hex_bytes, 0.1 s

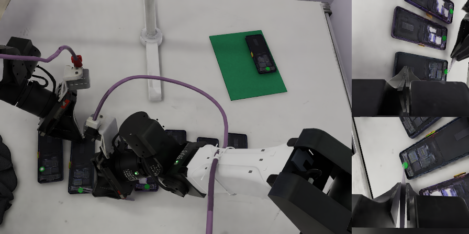R -87 687 165, -82 57 -5, 28 48 83, 8. L -138 686 278, 82 55 -17, 17 -51 -84, 0. Camera 722, 10 89 44, 99 -11 0

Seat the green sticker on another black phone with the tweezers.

8097FC7FF7F87FC7FAFFF8078057FA804803806FFF
